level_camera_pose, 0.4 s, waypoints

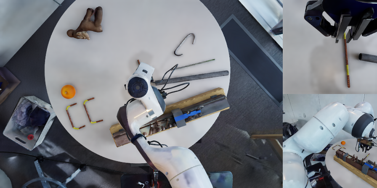R -23 1010 -72, 0 100 -2, 95 1 32, 27. Camera 1100, -1 99 -13, 100 1 0
R494753232500600498595501532027

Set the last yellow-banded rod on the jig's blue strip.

R506766219500600500595500532026
